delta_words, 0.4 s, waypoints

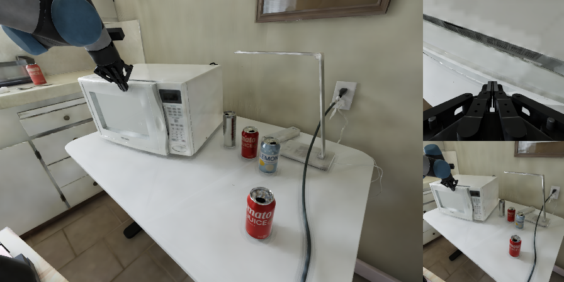R -316 151 674, 2 88 47, 100 0 -5, 1. Camera 455, -2 50 87, 100 5 0

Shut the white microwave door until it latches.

R right 9 away 12 tipaway 0 close 1
